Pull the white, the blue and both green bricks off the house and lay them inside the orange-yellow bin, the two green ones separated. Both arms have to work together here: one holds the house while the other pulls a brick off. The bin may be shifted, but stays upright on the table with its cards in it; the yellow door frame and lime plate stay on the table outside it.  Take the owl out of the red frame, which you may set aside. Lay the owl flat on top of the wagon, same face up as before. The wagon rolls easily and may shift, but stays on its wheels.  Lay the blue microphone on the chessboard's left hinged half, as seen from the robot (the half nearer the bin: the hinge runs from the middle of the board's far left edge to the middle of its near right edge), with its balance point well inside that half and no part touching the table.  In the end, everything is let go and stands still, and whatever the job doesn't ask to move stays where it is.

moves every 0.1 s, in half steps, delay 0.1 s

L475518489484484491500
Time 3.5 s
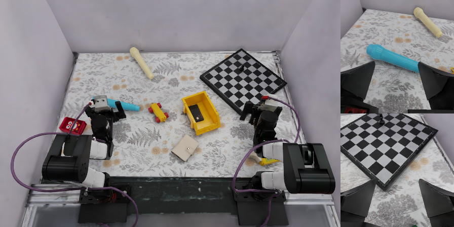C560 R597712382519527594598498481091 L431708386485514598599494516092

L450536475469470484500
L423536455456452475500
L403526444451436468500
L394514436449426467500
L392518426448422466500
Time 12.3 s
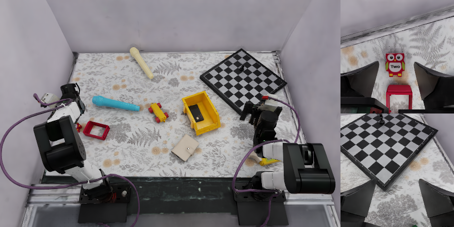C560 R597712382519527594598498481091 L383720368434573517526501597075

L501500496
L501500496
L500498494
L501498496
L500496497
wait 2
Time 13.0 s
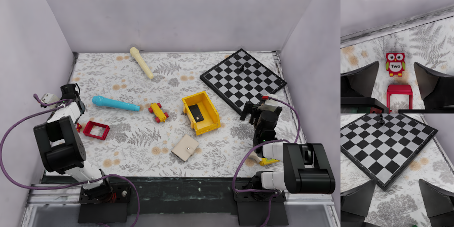C560 R597712382519528594598498481091 L383720367434573517526501597075

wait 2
L515524497
L528546498500500500500
L524562494
L510562501
L492544509503496505500
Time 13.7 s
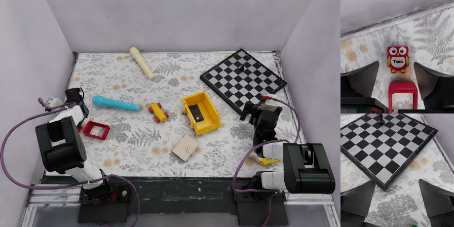C560 R597712382519528594598498481091 L387726365435574516526503596075

L484528513502496504500
L483512514503496505500
L485506511502496504500
L489504509
L492506506
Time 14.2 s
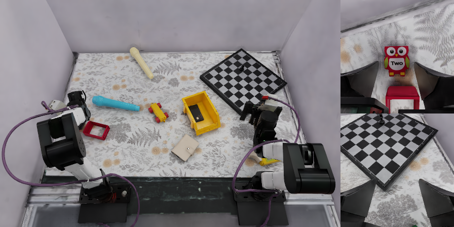C560 R597712382519528594598498481091 L387730365435574517527502596075

L490506505
L492506506
L492504506500498503460
L492498506503498503460
L493496505503498503460
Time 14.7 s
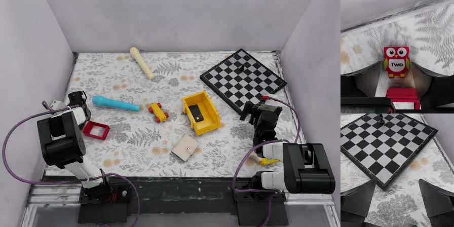C560 R597712382519528594598498481091 L386731366434574516526503597056

L496496505502498501460
L496496505502498501460
L497496503502498501460
L499496502
hold
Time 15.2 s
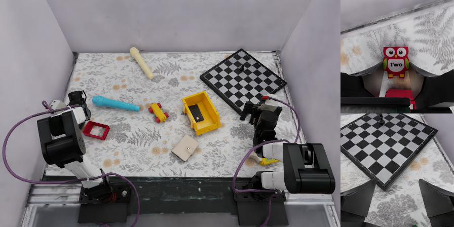C560 R597712382519528594598498481091 L386731366433573516525502597049

R498516475484510513500
R496532452468518525500
R499528412455536538500 L505464504500506497490
R503520386447550547500 L511430509500512497490
R500510371443560551495 L528406516498530496490
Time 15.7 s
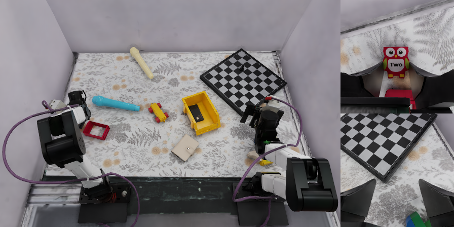C560 R597712376523539589596506473091 L385729367433573516525502597049

R503512361439566553495 L547396519497550492490
R504524354431572549494 L575412520492572488490
R506528352427574545500 L600430522488590487490
R504520354427578543500 L623458519485600487490
R502508359431580541500 L634476515485602487490
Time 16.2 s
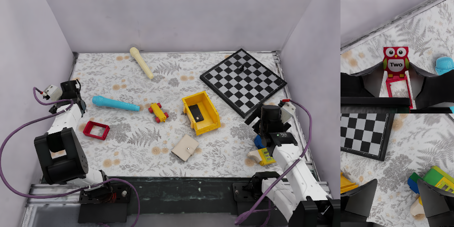C560 R597708358532569565576522438085 L391710372440572535549499587049

R502512362435578536495 L643490520489600491490
R503518361439574532495 L649500523494596492490
R506530363449568525493 L657524516491594492490
R508536370459560520500 L658538512490592494490
R508530404470542511500 L660536516492592493490
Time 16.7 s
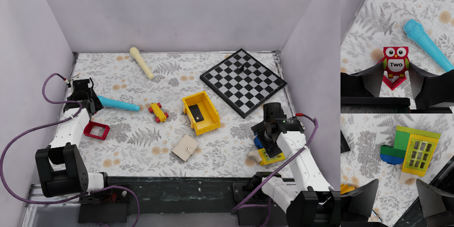C560 R598711338533591524540509409079 L414707378467575557586500551049

R509530428475528505500 L661526522497592495490
R505522451480514502500 L661512530502594494490
R503514466486508501500 L663508531505594494490
R502512470487506500500 L661506527507596495490
R501510472487506500500 L661500524509598492490
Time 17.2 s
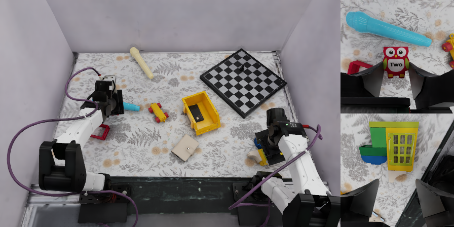C560 R599714331532594514528505404077 L441711382498578562600500503049

R501510472487504500500 L662494526512600492490
R501510472487504500500 L661492524515602492490
R501508474490504499500 L660492519515604492490
R501504480493502499500 L658492512515604492490
R502502489 L649492507513600490490
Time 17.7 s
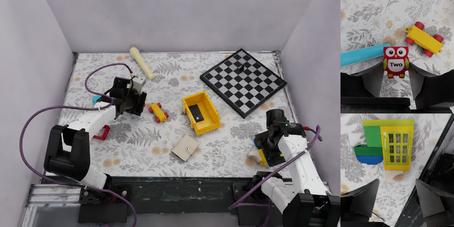C560 R599715329532594511526502403077 L466714386530578556588500453049

R503500497 L645492503513598490490
L613498497509576489490
R503498503 L586504492505556491490
R503498503 L556504484502538491490
L541500485501528490490
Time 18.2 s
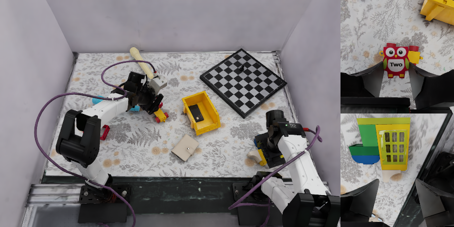C560 R599715328532594509526500403077 L484715389549575543564502423049

L537494484501522490490
L534492485501520490490
L533492486501518490490
L533492486501518490490
L530492486501516490490
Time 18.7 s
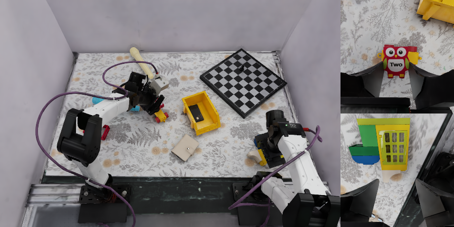C560 R599715328532594509526500403077 L486716389552575541560502420049

L523494491499512492490
L514496496500508494490
L507496501
hold
hold
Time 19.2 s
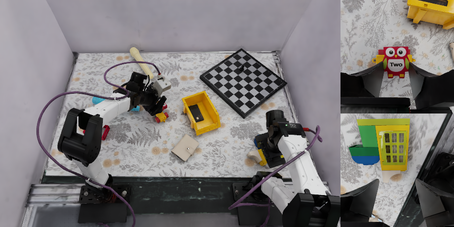C560 R599715328532594509526500403077 L489715387557573537554500416049

hold
hold
R499522520506500487500 L479524503500498503490
R500544540514500475500 L461546503499498507490
R496570539514498475500 L465560501499498507490
R493584536514498483500 L475570492496498505490
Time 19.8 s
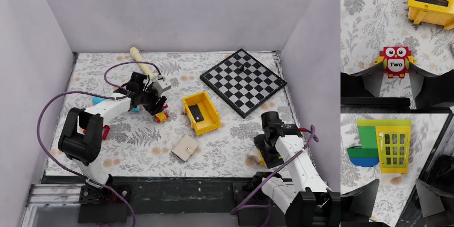C560 R599719328538592509528498404077 L489716388557573538553501416049

R499564520511504493500 L489552488
R501542508508506499500 L501530490497500500490
R501516511510506501500 L500514494
R501506511509504502500 L495512493
R499500510507504501500 L494514492
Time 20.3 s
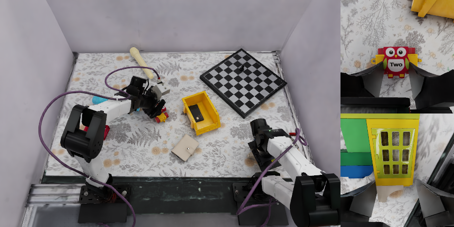C560 R598730328542590508528496404077 L488722388557573537553502416049

R499500510507504501500 L493514489
R498500509 L493514489
R498500509 L493514489
R498500506504502501460 L493514489
R497500503503500500460 L493514489
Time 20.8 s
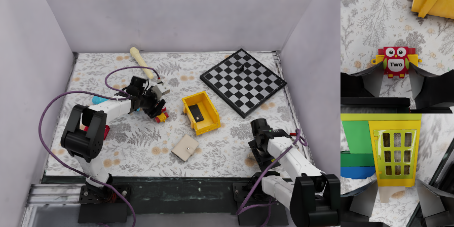C560 R599730329542590510527498404071 L488722388557573537553502416049

R499500502500500500460 L494510492
R500500500500500500460 L495504496
R500500500500500500460
R500500500500500500460
L498502499499500502521
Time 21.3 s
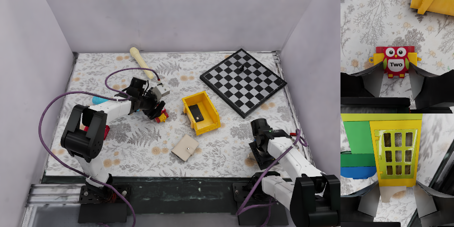C560 R598730329542590510526499404063 L488723387557574537553501415049

L500502497499500502521
L498502499499500502521
hold
hold
hold
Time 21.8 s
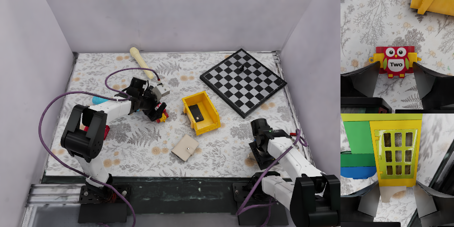C560 R598730329542590510526499404063 L488723387557574537553501415070

hold
R497468495499496502490
R493436489496492502490
R481406497495474506490 L505462494502504504500
R470386504492454509490 L512422489506506505500
R450410510482422511490 L506406481517512514500
R433436511475398513490 L500394476531516522500
R420452513474382512490 L498392472562526532500
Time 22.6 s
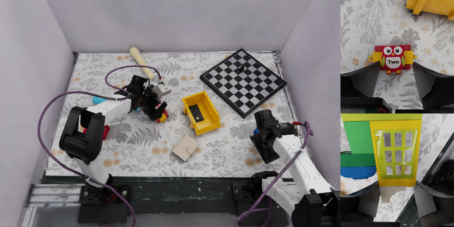C560 R595715332537591519544501410063 L488718385555576535551503414070

R416452521480376514490 L496396470583532542500
R413448528487374515490 L495412451595534549500
R411446530491374516490 L497416448600534552500
R406450530497372516490 L499416446606528549500
R403452530501370517490 L499412449608522543500
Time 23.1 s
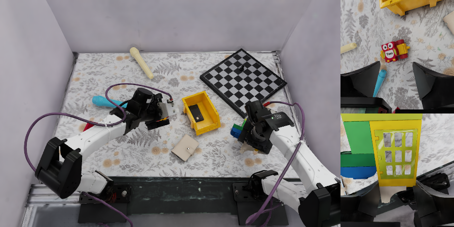C560 R581708337516595526591496458063 L490704371550569553523549416070

R400458530507370516490 L497412445609516538495
R396458532511370518490 L497410442610510534495
R392462531517370520490 L495406435610502528495
R389462531520370523490 L490404428607496523500
R387464530523370525490 L491414424601492521500
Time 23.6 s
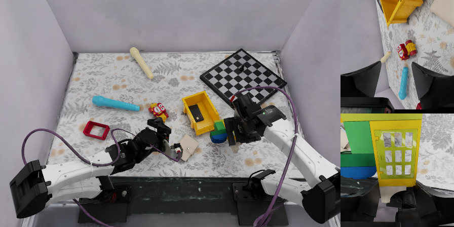C560 R566704340491596527596501528063 L495697351552543574487589456065

R383462529525368526490 L490426420592490518500
R380462529526368528490 L492448435571492513500
R377460529528368529490 L492466454549494508500
R379458528528368532490 L486464485530490496500
R379458525527368533490 L484464500516488490500
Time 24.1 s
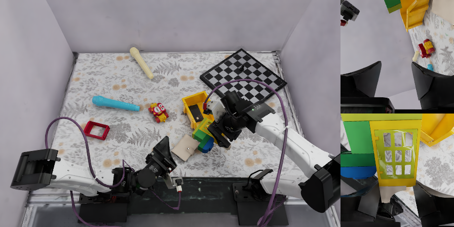C560 R550702343467593518555503584063 L499694333557518580467595501065

R380458521525370535490 L486468504510488488500
R378458519527370536490 L487474502506490490500
R379458518527372539490 L487478502505492488500
R382458515526372541490 L489482501503492490500
R388458514521380539490 L490484502502494491500
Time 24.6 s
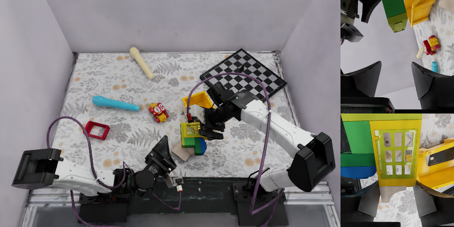C560 R533699348452588499489495599063 L498691334554513583469595505065

R393456514519386540490 L492488501501496493500
R411466508512412532490 L494494500
R429478503506436526490
R451480487500460521490
R460478482497472519490 L503504500
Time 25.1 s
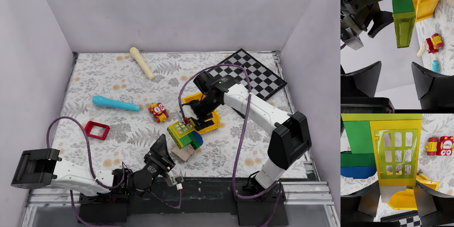C560 R521698355449584483445483581063 L497689334553510584473596506065

R466472479494480519490 L503504500
R466470479494484519490 L503504500
R466474479494486519490 L503504500
R467474480493488518490 L503504500
R469476481494488516490 L503504500
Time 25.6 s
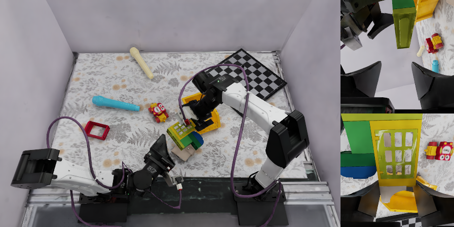C560 R520698354449584480440481578063 L497689334553510584473596506065

R478482486494492513490 L503504500
R486490488494496510490
R494498492495498506490
R498500496
hold
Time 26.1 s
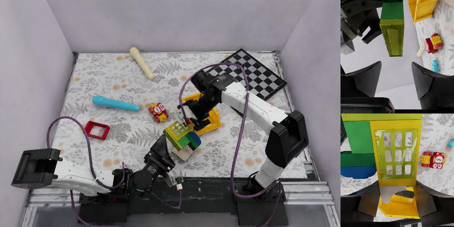C560 R517695352444579476438479575063 L497690334553511584472596506065

R503504500
R503504503
R504504501
R504504501
R504504501
R504504501
R504504501
R504504501
R504504501
R503504500
R503504500
R503504500
R503504500
hold
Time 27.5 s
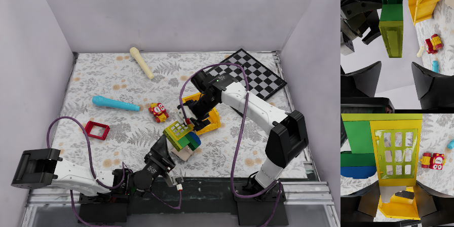C560 R517695352444579476438479575063 L497690334553511584472596506065

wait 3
L516486521498494493500
L534472543495492485500
L549470560497492485500
L559460566498498480500
L543476545502502486500
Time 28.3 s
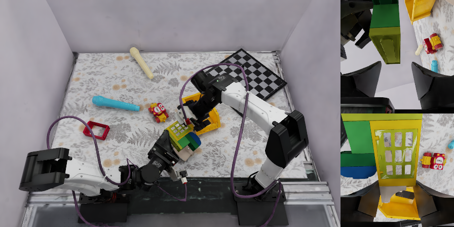C560 R517695352444579476437479575063 L500691340548514587470595502065

L529494525501504496500
L519492506503504497500
L514484502504504495500
L513478500504502493500
L510478501504502493500
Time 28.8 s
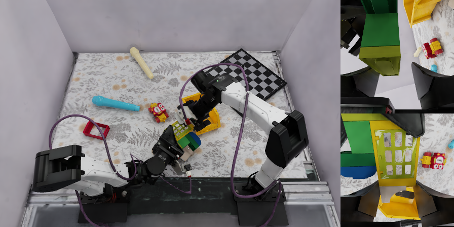C560 R517695352444579476437479575063 L503693345548515587470595500065

L510480501504502495500
L509480502504502495500
L509480502504502495460
L507482501504502495460
L507486501501500496460
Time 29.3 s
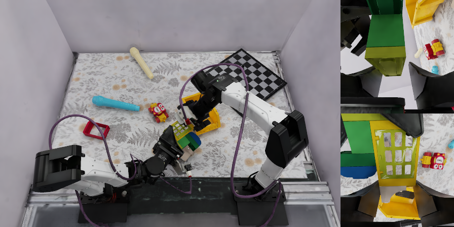C560 R517695352444579476437479575063 L504692345549513586472596501043

L502492501500500497468
L503492500500500497468
L503492500501500498468
L502492501
L503492500
L503494500
L502494501
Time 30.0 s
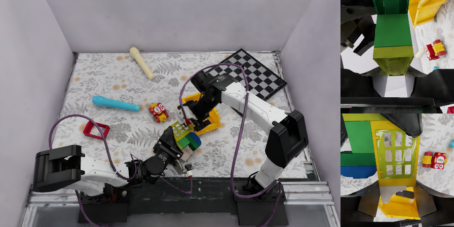C560 R517695352445580476438479575063 L504691345549513586472596502032

L502494501
L502494501
R500498500500500500515 L502494501
R500498500500500500515 L502494501
R500498500500500500515 L502496501
L497502500
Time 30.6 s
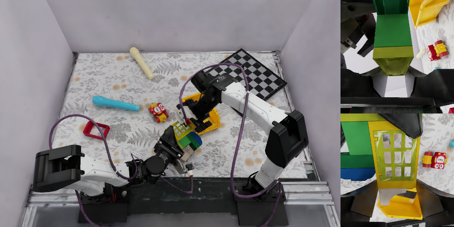C560 R517695352445580476438480576076 L505690345550512586473596503032

L493510499
L493512499
L493512499
L493510499
L493512499
R518468500498508499500 L493512499
R541436498497514495500 L494510500
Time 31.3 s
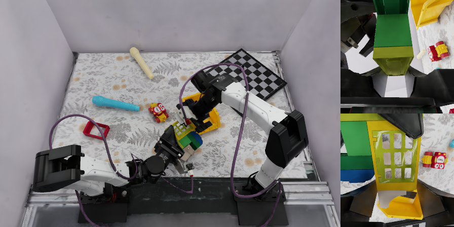C560 R517695352445580476438480576077 L505690345550511586473596503032

R542412497488536490500 L497504500
R538400493482556484500
R522424493473584482500
R513450498466604479500
R517482502458620475494
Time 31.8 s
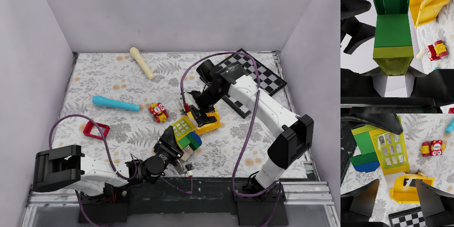C560 R521682352443580482459491591077 L505690345550512586472596503032

R515496510458626475494
R515498516460630479494
R517500520462630480500
R518502518463632484500
R520506520465632486500
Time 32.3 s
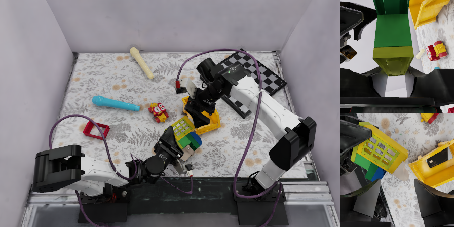C560 R524683354450586496529521593071 L505690345550512586473596502032

R520506517466632487500
R521504518469634487500
R524502518471634488494
R525504516472634487494
R527506518475634486494
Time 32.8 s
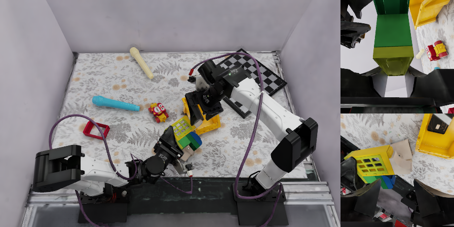C560 R528685354461592507585533541068 L505690345550512586473596502032

R525508516476634488500
R531512513478634486500
R532514512479634485500
R532512515483628486500
R531512516486622485500
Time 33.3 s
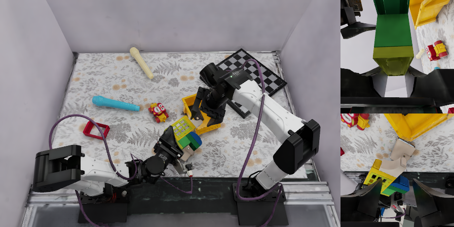C560 R531688355476596513590528466064 L504690345550512586473596502032

R523508517492592488495
R514502515498562490495
R509502511502534491500
R509500508504518493500
R509500508507508492500
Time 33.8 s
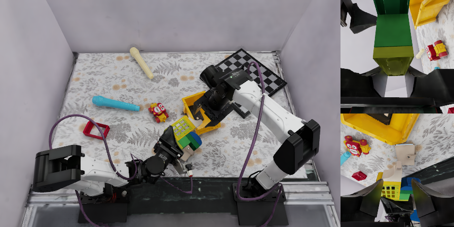C560 R533689355485598513566520428060 L504690345549512586473596502032

R509500508507504492500
R509500508507502492500
R509500508508502491500
R508500507507502492500
R505498504505500494500
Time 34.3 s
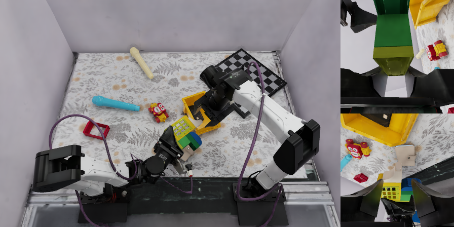C560 R534689356487598514565519426060 L504690345549512586473596502032

R502498504
R500496503
hold
hold
hold
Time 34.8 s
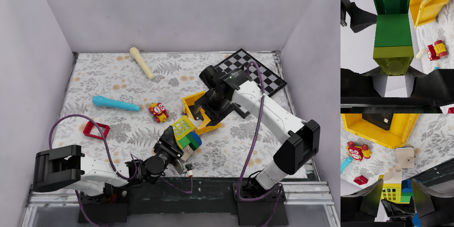C560 R535688356489598517565520426060 L504691345549512586473596502032

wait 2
R488524505503500500500
R478544510504500498500
R475560510505502497491
R482572508502504494491
R496558507501504496492
R508538507500506497500
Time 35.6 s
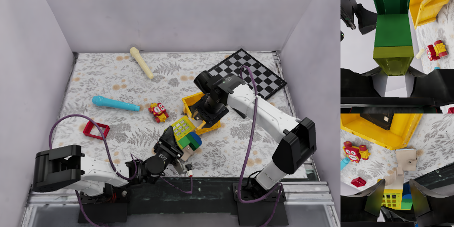C560 R531694356491598517566519427052 L504691345549512586472596502032

R509522505
R509516505
R509514505
R509514505
R510514503
R510514503
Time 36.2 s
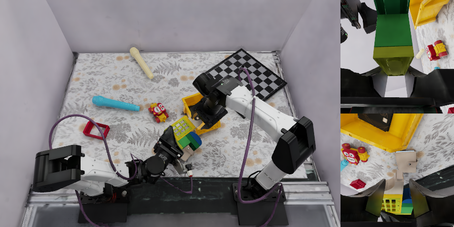C560 R531697356491598518566519427050 L504691345549512586472596502032

R507512504501504498460
R505506504502502501460
R502500504502502501461
R501498496499496502478
R501496493500496500479
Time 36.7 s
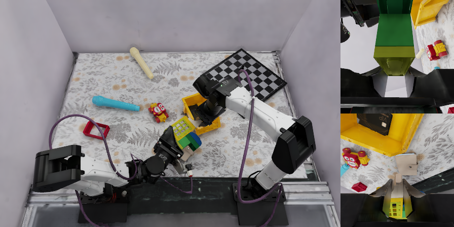C560 R532699357492598519563519425021 L504691345549512586472596502032

R501496493500496500479
R514498512500494503490
R528500532500494503490
R539498544503486500490
R550498559511480493490
R555502568517456480490 L494504500
R549506569519430472490 L492506501
